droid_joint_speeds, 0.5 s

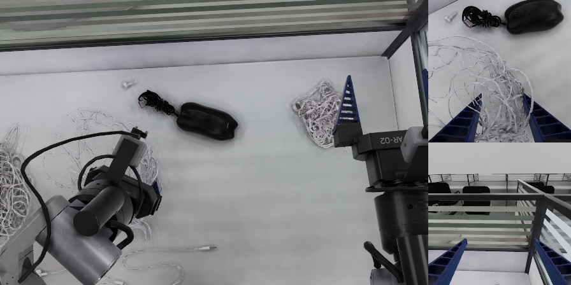R joints 22 -19 9 -147 14 29 -62, 400 -237 314, 100 3 -4, 3 -100 0, 103. L joints -7 40 -32 -125 21 72 69, 320 146 50, 44 -23 -87, -46 -89 0, 62. Camera 191 15 1023, 19 -1 -98, -6 -100 0

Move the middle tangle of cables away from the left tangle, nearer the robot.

[0.00, 0.00, 0.00, 0.00, 0.00, 0.00, 0.00, 0.00, 0.00, -0.01, 0.05, -0.06, 0.02, 0.08, 0.02, 0.79]
